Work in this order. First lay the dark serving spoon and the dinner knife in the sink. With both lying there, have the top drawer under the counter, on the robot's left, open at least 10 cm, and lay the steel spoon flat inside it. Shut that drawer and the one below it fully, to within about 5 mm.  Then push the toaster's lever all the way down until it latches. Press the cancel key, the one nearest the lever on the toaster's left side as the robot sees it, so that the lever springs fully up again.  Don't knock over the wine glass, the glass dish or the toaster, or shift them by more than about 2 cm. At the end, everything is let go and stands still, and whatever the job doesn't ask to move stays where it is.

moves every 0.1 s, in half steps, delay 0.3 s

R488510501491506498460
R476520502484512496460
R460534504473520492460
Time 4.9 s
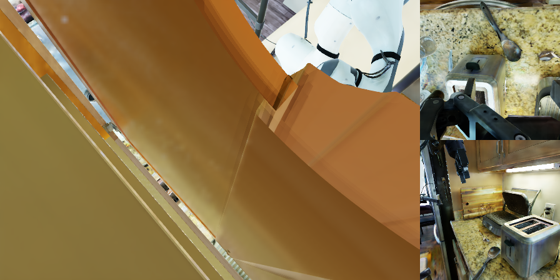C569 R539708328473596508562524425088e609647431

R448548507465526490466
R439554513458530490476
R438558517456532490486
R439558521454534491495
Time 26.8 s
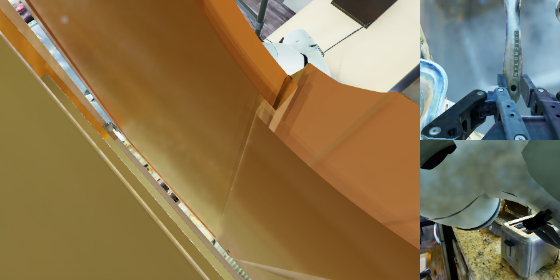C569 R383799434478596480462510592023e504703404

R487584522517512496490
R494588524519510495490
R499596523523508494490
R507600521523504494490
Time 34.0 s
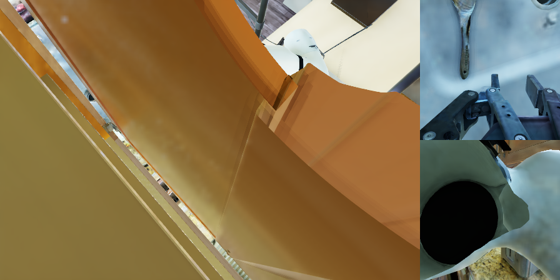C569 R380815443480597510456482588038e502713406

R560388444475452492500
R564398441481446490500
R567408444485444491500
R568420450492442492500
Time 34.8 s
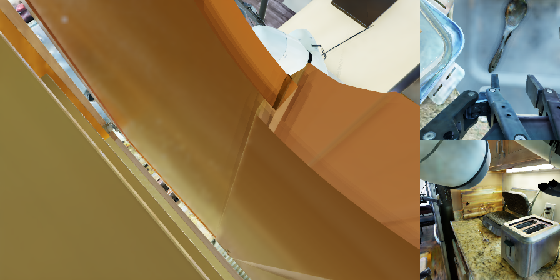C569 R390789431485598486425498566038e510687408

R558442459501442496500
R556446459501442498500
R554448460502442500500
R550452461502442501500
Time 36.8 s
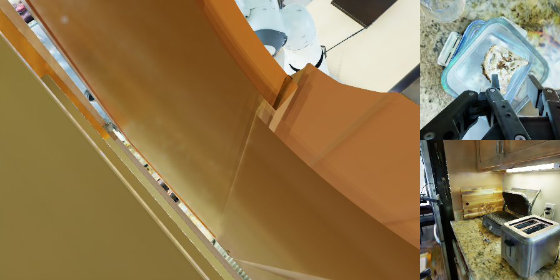C569 R416766392498597476423483439038e530661405

R510484465501448520500
R507488463501448520500
R505492462501448522500
R503498460503448522500
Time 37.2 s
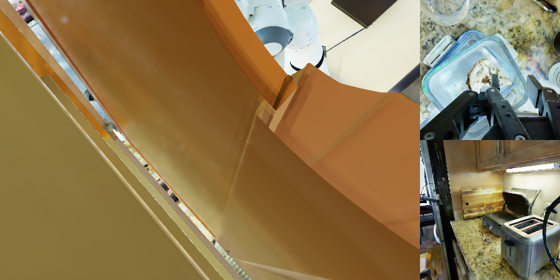C569 R419766383497596473444476421038e533659405

R500500459503448522500
R497506455506448523500
R495512454506448523500
R490522449508450525500
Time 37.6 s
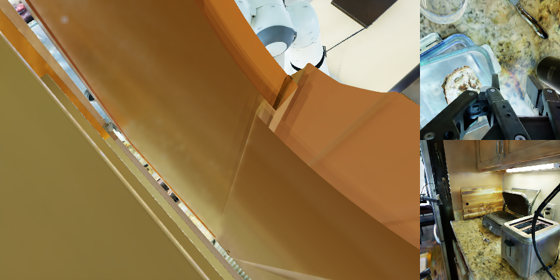C569 R422767373497596471468472409038e534658404

R485530446511450526500
R480542443513452526500
R475550442514452525500
R474540461511464520500
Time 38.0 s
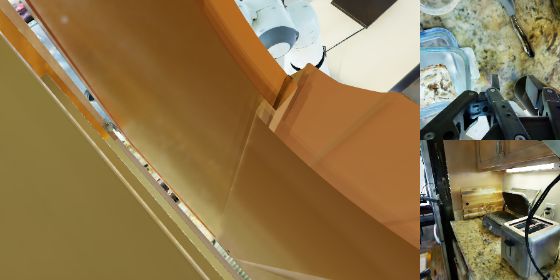C569 R424770363495596471496471404038e534659402

R472542462511466520500
R470544460512466522500
R468536469511472520500
R471540466511474518500
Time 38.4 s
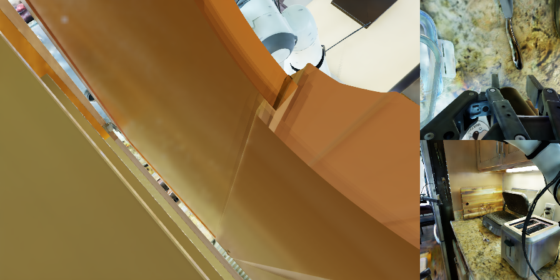C569 R425777352493596475519476405038e532661398

R470538470512476516500
R469534475512478516500
R468530477510482514500
R464518488507488513500
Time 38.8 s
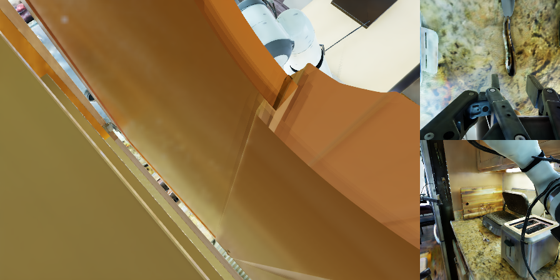C569 R426784345489597478534483408038e530664394

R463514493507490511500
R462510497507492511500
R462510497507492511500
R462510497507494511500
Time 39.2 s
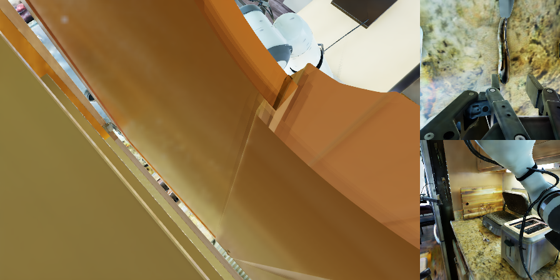C569 R427789340488597481542488410038e529666391

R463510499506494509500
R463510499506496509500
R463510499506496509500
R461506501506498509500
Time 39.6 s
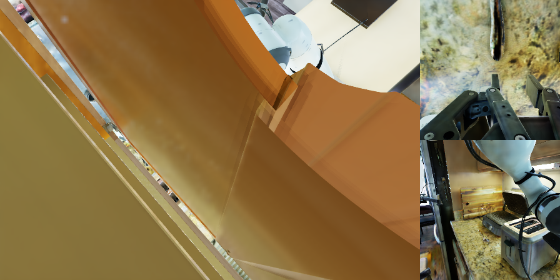C569 R427791339487598482546490412038e528668390

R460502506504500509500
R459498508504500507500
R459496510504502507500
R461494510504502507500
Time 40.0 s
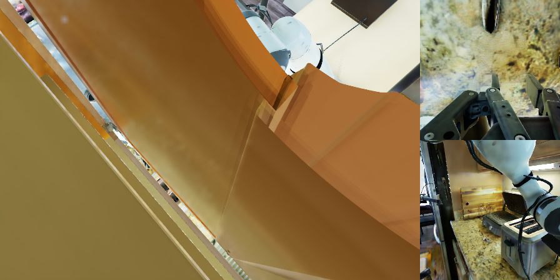C569 R428793337486598484548492413038e528669388

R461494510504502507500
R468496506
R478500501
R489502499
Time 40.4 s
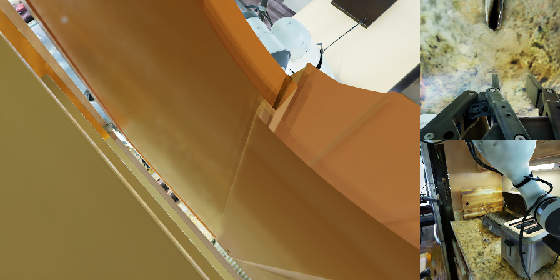C569 R426793338485598485548494413038e528669388

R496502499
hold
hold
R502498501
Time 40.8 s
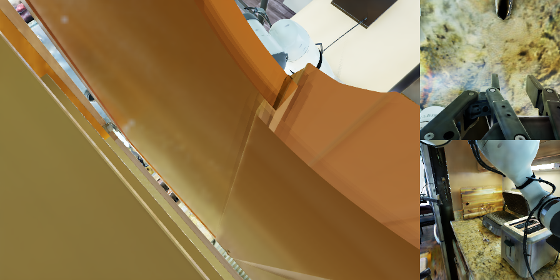C569 R423793338483597486548496412038e527670387

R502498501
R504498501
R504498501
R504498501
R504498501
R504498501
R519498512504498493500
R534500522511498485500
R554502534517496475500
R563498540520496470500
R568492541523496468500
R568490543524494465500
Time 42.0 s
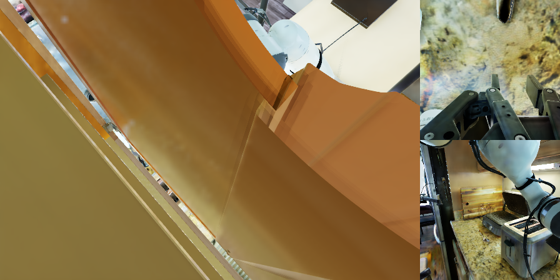C569 R424794340485598488548497412038e526671387

R568490543526494463500
R563490540526494463500
R546492528520496472500
R539494523519496475500
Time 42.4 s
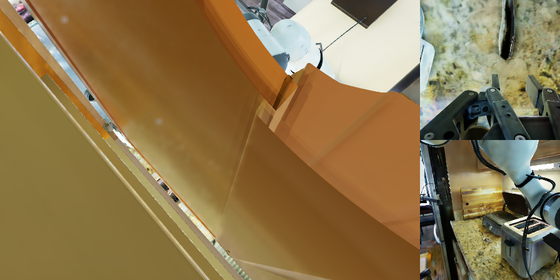C569 R434795346501600499550499413038e528670387

R534500521519496475500
R531502519519496475500
R519504512514496480500
R516504508512496481500
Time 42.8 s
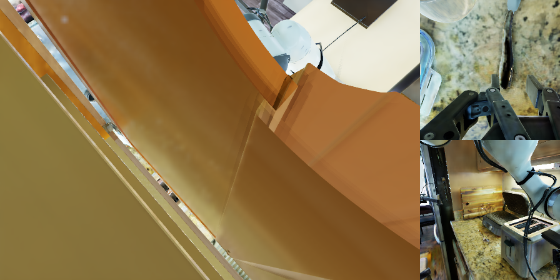C569 R441794351514598510552501415038e528670386

R514504507514496480500
R516502508513496478500
R514502507514496480500
R514502505517494477500
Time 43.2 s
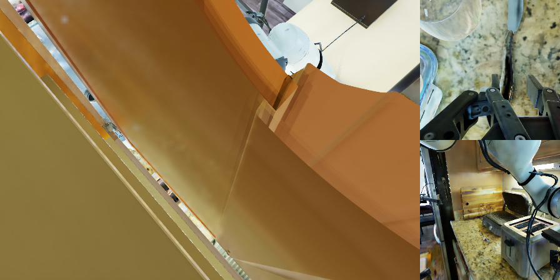C569 R445794354523596517554502416038e526672385

R514502507520492472500
R509502502518492473500
R501504498516492473500
R495504495512492481500
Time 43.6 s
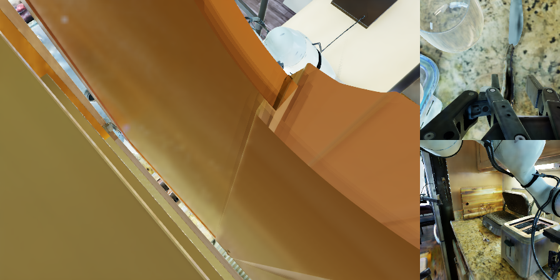C569 R448794356531592525555504417038e524676383

R492504494505494486500
R495502495502494491500
R499498496500496492500
R501496498500496492500
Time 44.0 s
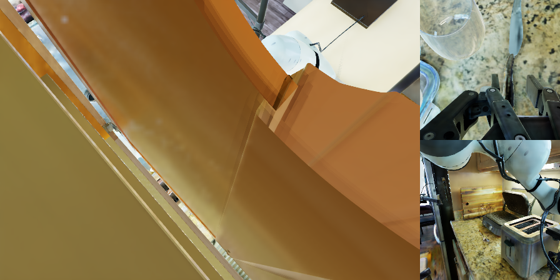C569 R449794356538586533558506418038e520683380

R503496497498496492500
R503498497499496494500
hold
R503502497
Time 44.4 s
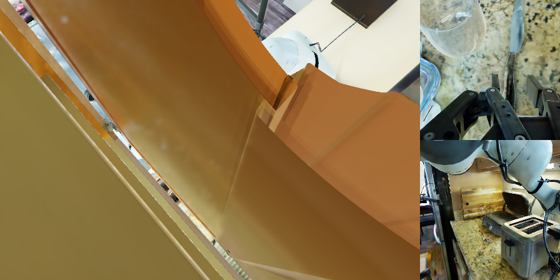C569 R448794356539585534558506419038e519686379

hold
hold
hold
hold
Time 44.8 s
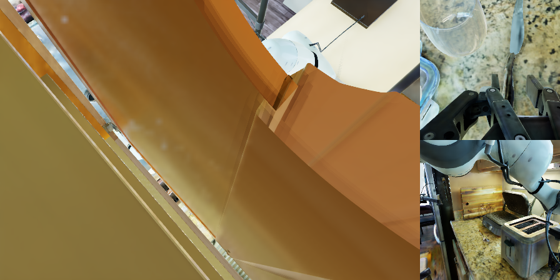C569 R448794356540585535560505420038e519687379

hold
R500516498
R499532496
R497538497
R493542496
R488540495
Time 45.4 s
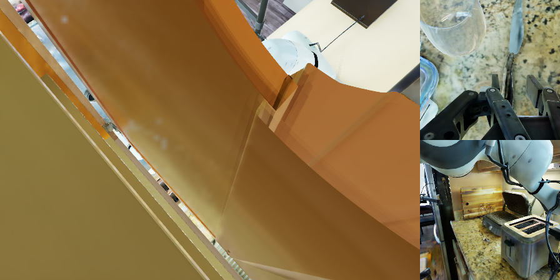C569 R449795356541584535560504420038e519688379

R486536493
R485532491
R485528491497502505500
R485528491497502505500
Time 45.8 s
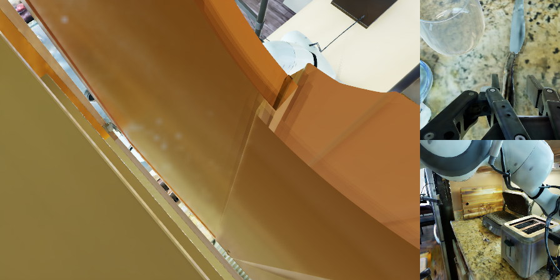C569 R449799356542583536560504420038e517690378

R486526493497502505500
R486528493497502505500
R486522493495502505500
R486518493495502505500
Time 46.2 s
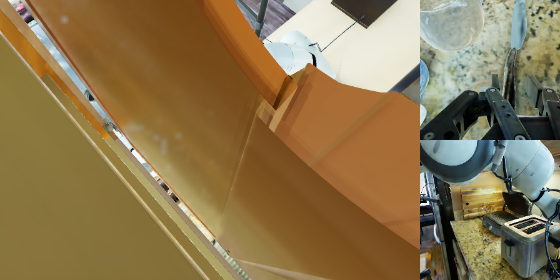C569 R449802356543583536560504420038e517693378

R488514495497502505500
R488510495497502505500
R489510497497502505500
R489510497497502505500
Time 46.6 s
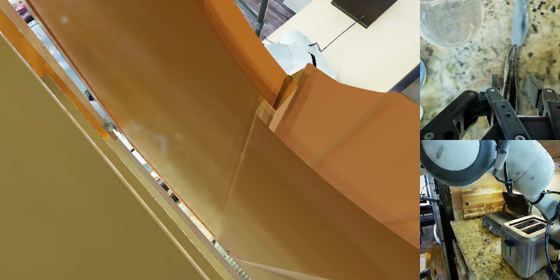C569 R449804355543583536560504420038e516694378

R491510496
R495506497
R498504499
hold
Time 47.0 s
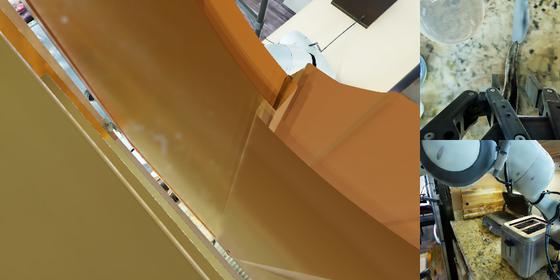C569 R448805355542584535560504420038e516694378

hold
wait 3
R502502500500500500463
R502502500500500500463
R502502501500500500466
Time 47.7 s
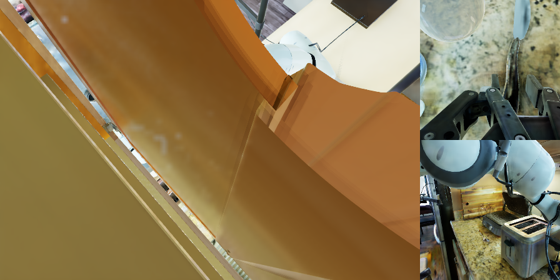C569 R447805355541584534559504419038e516695378

R501504506500500500476
R501504506500500500481
R503504505500500500481
R505504503500498500481
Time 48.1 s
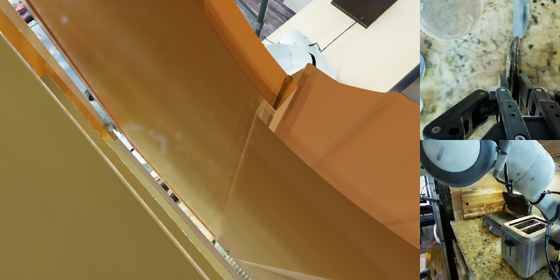C569 R447805354541585534559504419019e516695378

R505504503
R505504503
R505504503
R505504503
R505504503
R505504503
R507488504500500500490
R509470504
R515450509500506502490
R521430511499510502490
R531402515497516505490
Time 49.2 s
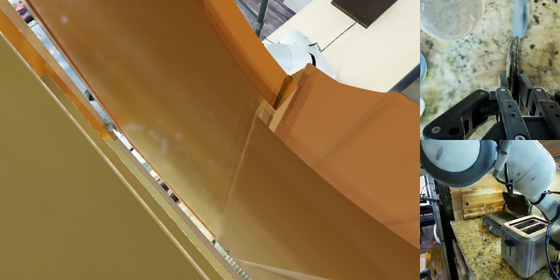C569 R447805355541585533559503419019e516694378

R542382519496522507490
R553370522494528510490
R562368528494532510490
R565384529494530510490
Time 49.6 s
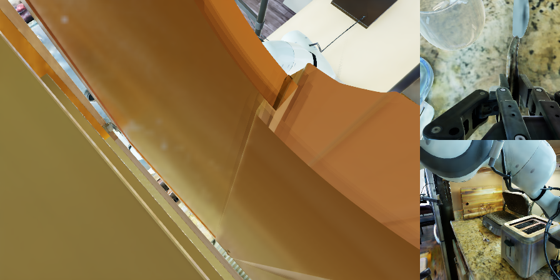C569 R447800356541586531554505416019e518689380

R563400530496528509490
R552430520497520505490
R540452511497512503490
R528470504496506501490
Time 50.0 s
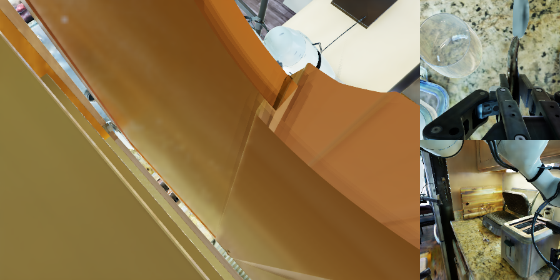C569 R452785359540588524542506409019e524675385

R519476502
R512478499
R510474498
R506474499
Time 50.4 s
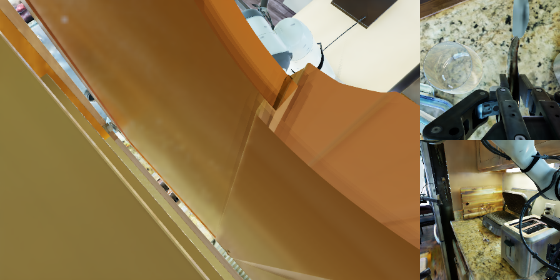C569 R456781361540589521536506407019e529668388

R506480499
R506488501
R506496501
R504502501
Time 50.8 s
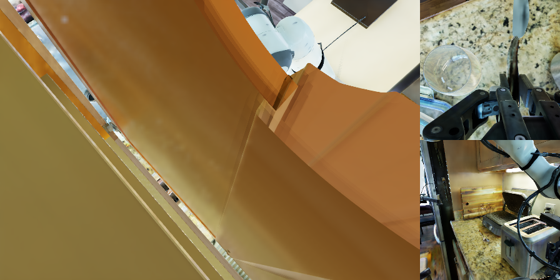C569 R457779361539590519535505406019e530666388

hold
hold
hold
hold
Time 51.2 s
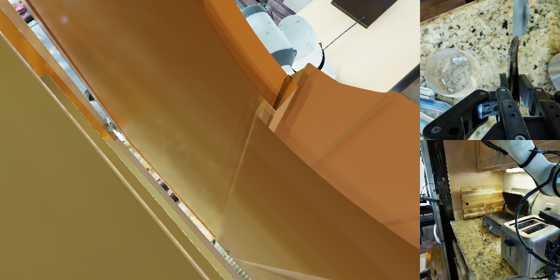C569 R458778361539590519535505406019e532665389

R508482506500508502490
R520464514499516504490
R531442525498526507490
R539426534496534509490
R541416548494542510490
R539416556492548510490
R529424567489554507490
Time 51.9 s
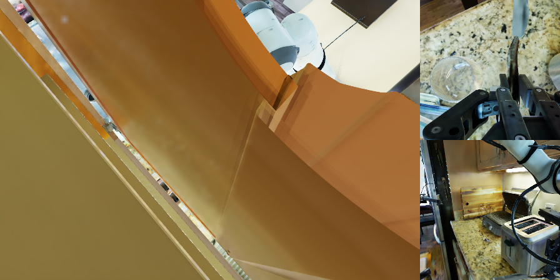C569 R459774363540590516528505404019e534662391

R520434573489556505490
R507446579488556501490
R499452579487556497490
R490460579488554493490
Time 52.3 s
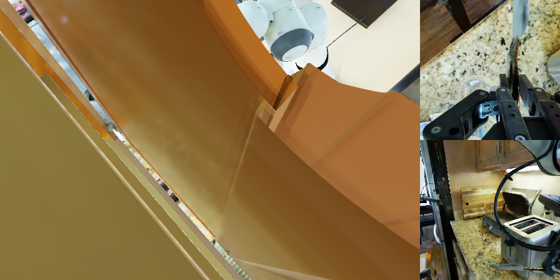C569 R463762372539592504504502400019e543654398

R483464580487554491490
R474470578487552489490
R466472578486550487490
R470478555491536490490
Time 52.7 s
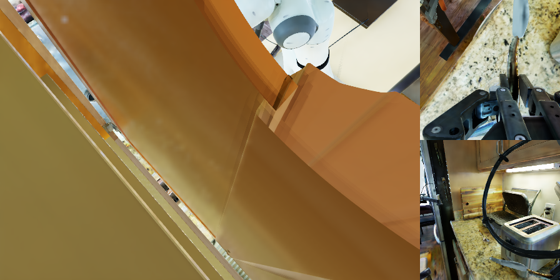C569 R462755384539591486476496403019e547650406

R460484555491536488490
R450490558490538486490
R454494546493530487490
R446498557493534487490
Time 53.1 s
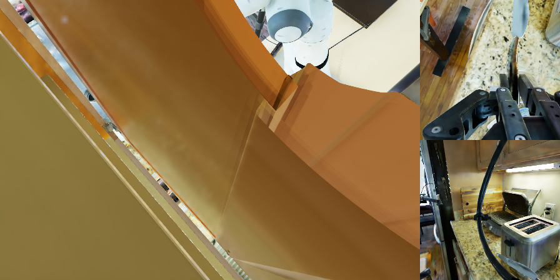C569 R460751396539587470454490412019e545650410

R441500560492538485490
R431502564492546485490
R428504569492548485490
R426510568492550485490
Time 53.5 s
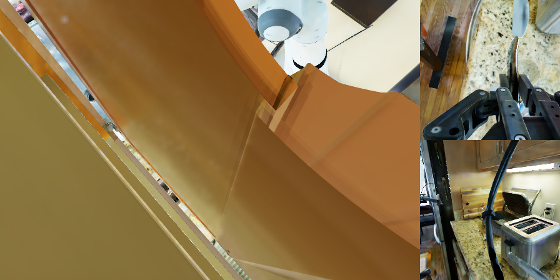C569 R456750404537583459439488422019e541652413

R427512561492550485490
R425518555493550487490
R424522552495550487490
R421526548497552488490
